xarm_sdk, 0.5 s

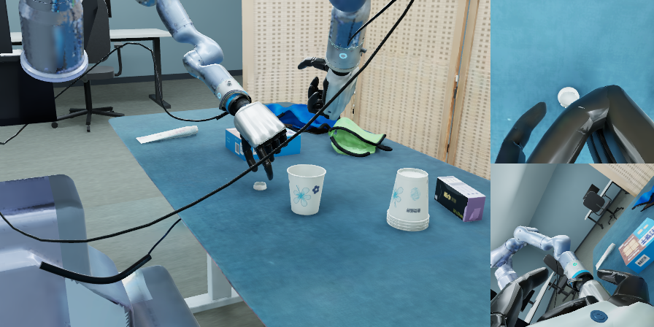R 459 -142 237, -17 98 9, 53 16 -83, 56, tips 2 92 122, -7 137 145, -19 81 100, -37 87 96, -48 85 69. L 388 -91 39, 0 -1 -100, 12 -99 1, 57, tips 3 89 125, 15 135 146, 23 81 93, 34 84 74, 48 88 61. Camera -38 -1046 403, 36 88 -31, 93 -37 0
right.set_servo_cartesian([458.8, -141.7, 236.8, -84.0, -33.0, 6.3])
right.set_gripper_position(489)
right.move_thumb(1.6, 92.4, 122.0)
right.move_index(-6.8, 136.8, 144.7)
right.move_middle(-19.2, 81.0, 100.1)
right.move_ring(-37.1, 87.2, 95.5)
right.move_little(-47.7, 85.2, 69.4)
left.set_servo_cartesian([387.8, -90.9, 38.5, 179.6, 0.3, 6.7])
left.set_gripper_position(508)
left.move_thumb(2.8, 88.9, 124.5)
left.move_index(14.8, 135.1, 145.8)
left.move_middle(23.2, 81.4, 92.7)
left.move_ring(33.8, 83.9, 74.1)
left.move_little(47.7, 87.8, 60.7)

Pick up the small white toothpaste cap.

right.set_servo_cartesian([457.4, -141.8, 235.8, -83.9, -32.7, 6.4])
right.set_gripper_position(468)
left.set_servo_cartesian([383.2, -88.1, 27.4, 179.8, 0.4, 6.9])
left.set_gripper_position(370)
left.move_thumb(2.3, 91.5, 121.3)
left.move_index(15.5, 130.4, 145.2)
